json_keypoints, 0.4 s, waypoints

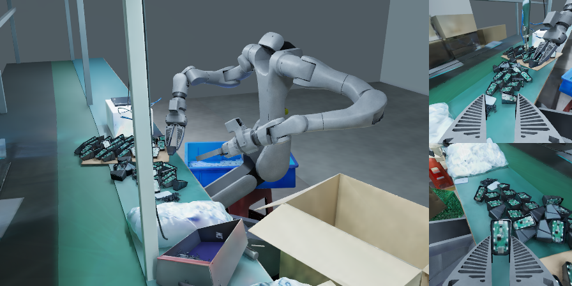R 396 -193 97, 31 56 -77, 87 -49 -1, 36. L 360 156 174, 60 -66 -46, -78 -62 -13, 63. Camera 883 1682 818, -33 -88 -34, -94 35 0
{"right": {"points": [359.0, -260.5, 188.9, 371.4, -179.3, 97.1, 420.1, -206.6, 96.5]}, "left": {"points": [288.1, 234.7, 228.6, 327.5, 130.0, 168.6, 392.0, 181.1, 179.2]}}

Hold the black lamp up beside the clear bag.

{"right": {"points": [372.4, -171.0, 205.9, 362.3, -91.1, 114.1, 407.0, -98.4, 114.0]}, "left": {"points": [308.1, 222.2, 219.7, 322.8, 111.0, 159.9, 397.1, 148.6, 166.7]}}
